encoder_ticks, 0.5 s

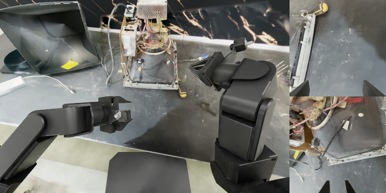R joints -12 7 13 -134 -26 -53 85, 494 -135 251, 71 44 -55, -11 -70 -70, 15. L joints 3 -37 -24 130 19 -47 -47, 378 82 165, 39 -67 -63, -88 -7 -47, 55. Torso joints 60. Base. Camera 220 27 540, 50 0 -87, 0 -100 0
1912,2127,2193,524,1747,1450,3009,15,2087,1627,1778,3523,2266,1518,1510,55,60,0,0,2048

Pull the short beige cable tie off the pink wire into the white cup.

1912,2127,2193,524,1747,1450,3009,16,2087,1627,1778,3523,2266,1518,1510,56,60,25,0,2048
